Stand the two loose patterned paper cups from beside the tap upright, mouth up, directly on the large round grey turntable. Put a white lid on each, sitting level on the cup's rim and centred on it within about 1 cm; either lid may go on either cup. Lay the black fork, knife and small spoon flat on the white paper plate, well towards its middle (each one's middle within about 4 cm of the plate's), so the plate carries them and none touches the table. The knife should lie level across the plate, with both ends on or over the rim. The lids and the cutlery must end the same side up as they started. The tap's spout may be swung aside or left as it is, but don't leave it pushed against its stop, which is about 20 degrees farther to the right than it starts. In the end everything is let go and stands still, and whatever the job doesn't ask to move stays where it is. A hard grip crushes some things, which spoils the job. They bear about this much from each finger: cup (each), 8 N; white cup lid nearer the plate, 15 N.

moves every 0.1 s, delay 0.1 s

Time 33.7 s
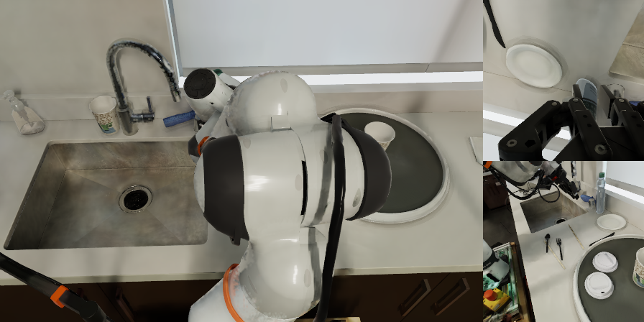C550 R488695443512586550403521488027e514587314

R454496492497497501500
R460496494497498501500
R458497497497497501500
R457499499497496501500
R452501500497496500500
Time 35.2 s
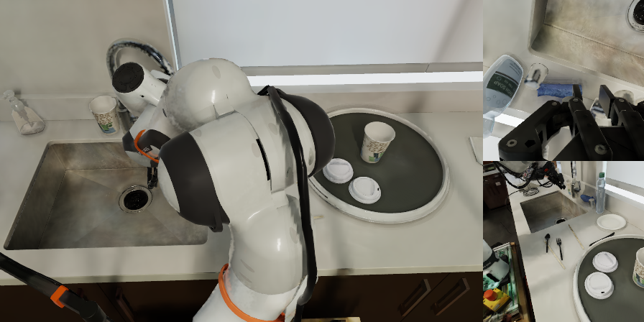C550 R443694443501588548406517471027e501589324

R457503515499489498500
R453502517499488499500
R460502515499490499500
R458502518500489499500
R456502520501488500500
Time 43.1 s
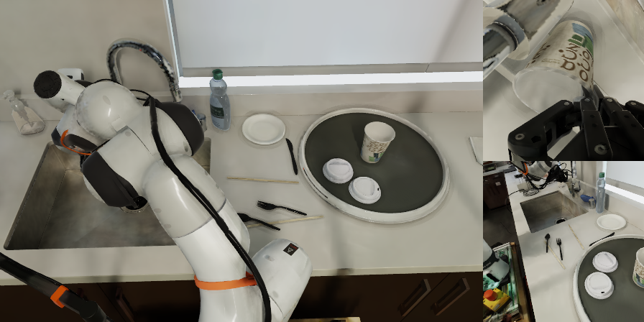C550 R376710478490579560432539438007e458624357

R495475490
R491463485497502500500
R488452479496502501500
R492461480495502501500
R498474483495502500500
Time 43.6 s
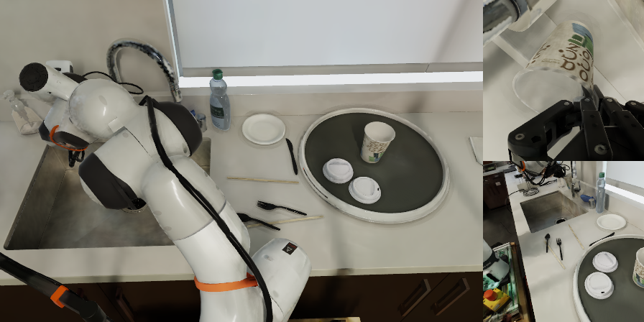C550 R371700476490578562431539439007e457623355

R503489487495501499500
R506499491495501499500
R506503492495501499500
R506502492496500499500
R504501493497500499500
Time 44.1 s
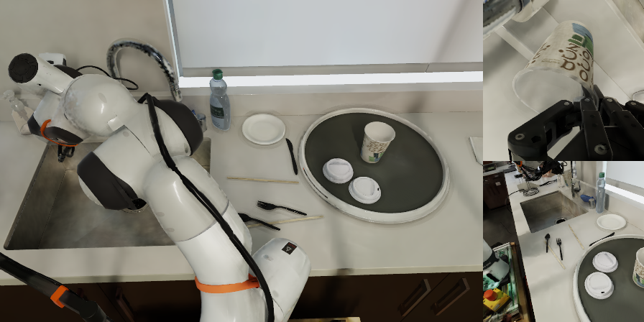C550 R370696474490579560430538439007e458620353

R504499494
R504498496
R504498497
R503499498
R502500498
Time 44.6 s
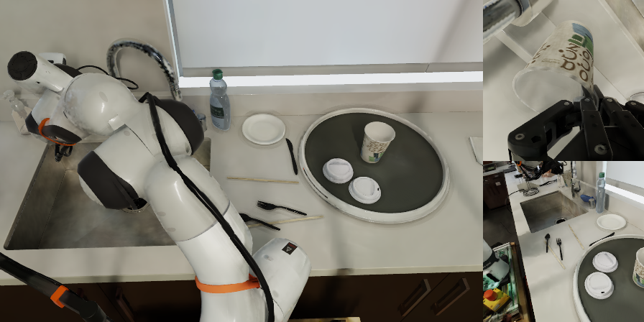C550 R371695473491580559430537438007e458620353

R501501498
hold
hold
hold
hold
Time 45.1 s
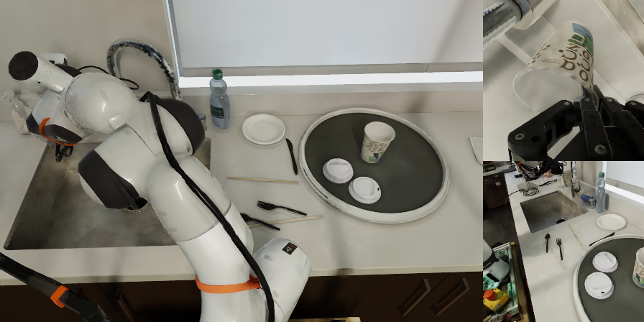C550 R372696473491581558431537438007e459619353

hold
R506500487500501500500
R512500474500503501500
R515499467500504501500
R522497461501506501500
R527496459501508501500
R532497457501509502500
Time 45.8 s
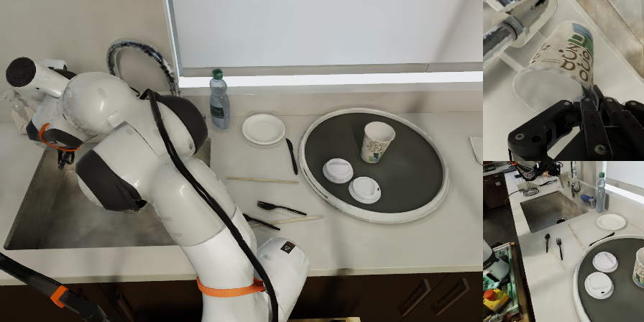C550 R375696464493582557429536439007e462613348

R527497466502507502500
R531497468502507502500
R534498469502508502500
R537498467502509503500
R530497473502508503500
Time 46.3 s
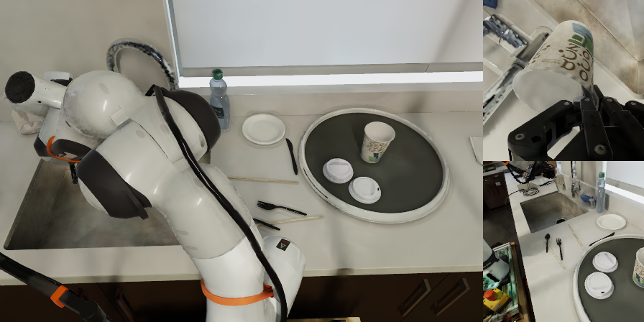C550 R384696451498582557425536445007e468604339

R533497475502508503500
R537496477502509503500
R543496477502510503500
R536496482501508502500
R539495484501509502500
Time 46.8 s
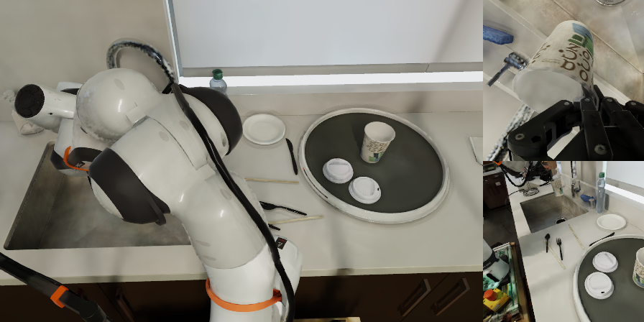C550 R397697441502582557420535451007e476597333

R542495487502510502500
R548495488502511502500
R539495490502509501500
R541495493502509501500
R543494496502510501500
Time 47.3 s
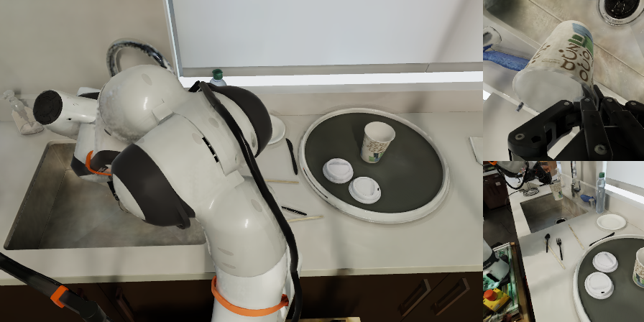C550 R411697436506583556416535458007e486592329

R549495498503511501500
R541494501503509501500
R543494503503509502500
R545494505502509502500
R549494506502510501500
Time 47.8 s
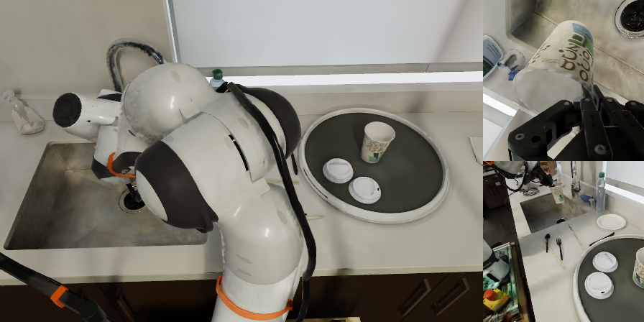C550 R426697434511582556413535466007e494590326

R541494507502509501500
R542494507503509501500
R543494507503510501500
R549495507503511501500
R540494507503509501500
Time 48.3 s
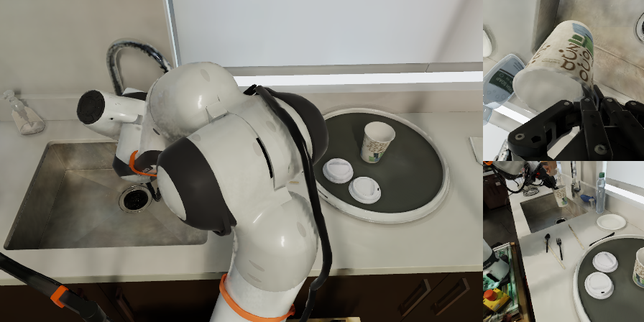C550 R441697435516583554410535473007e502588324

R542494507503509501500
R544494507503509501500
R549494508503510501500
R541494508503509501500
R542493508503509501500
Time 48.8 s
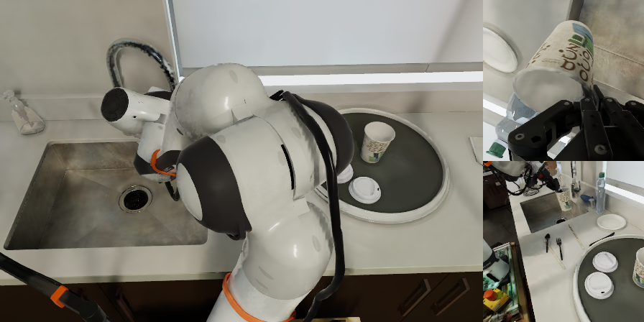C550 R457697436521583552408535481007e508588321

R544493509503510501500
R549494510503510501500
R541494510503509501500
R542494510503509501500
R543494511503509501500
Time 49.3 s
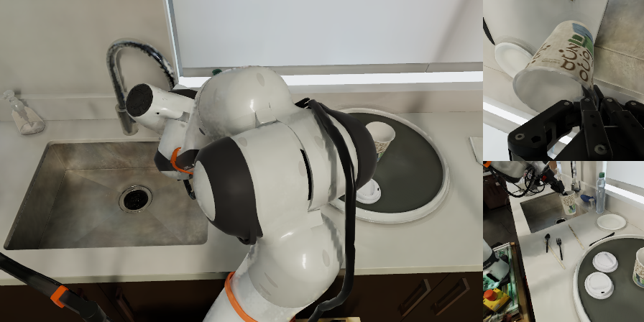C550 R472697437525583550407535489007e513588318

R549494512503509501500
R541494512503508501500
R542494512503508501500
R543494514503507501500
R548494515503508500500
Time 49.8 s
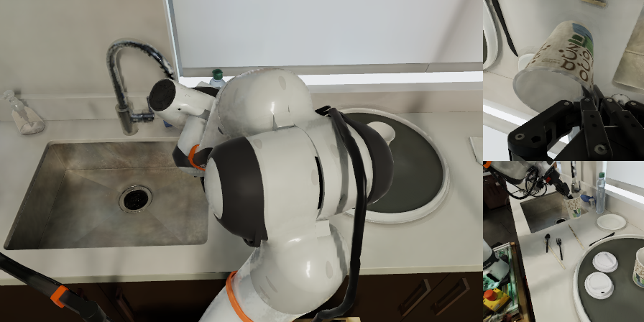C550 R486697438529583548406534498007e517588316

R540494515503506500500
R541494516503506501500
R542494517503505501500
R547494520503505501500
R540493519503504500500
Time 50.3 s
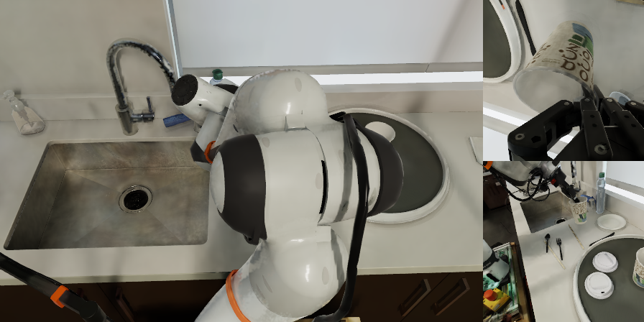C550 R501697441533583546406534507007e519588315

R541492521503504500500
R543491524503505499500
R548491528503505499500
R541491527503504499500
R543493529502504499500
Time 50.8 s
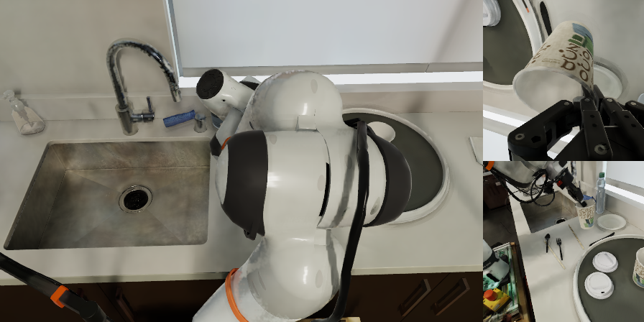C550 R516696443535583544406533513007e520588315

R545494531502505499500
R549495533502506499500
R542495531502505498500
R544495532502505498500
R545495533502505498500
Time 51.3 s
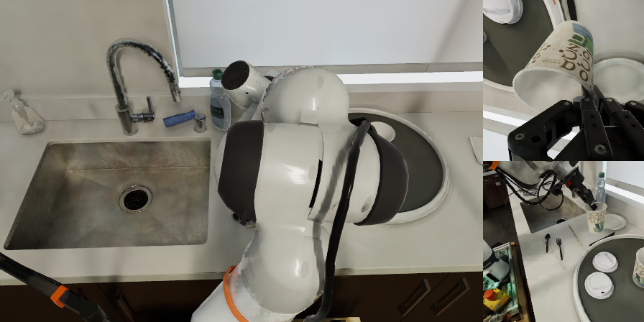C550 R529695447537583542407532518007e519588318

R551495535502506498500
R545495532502505497500
R546494532502505497500
R547494533502505497500
R552493535502506497500
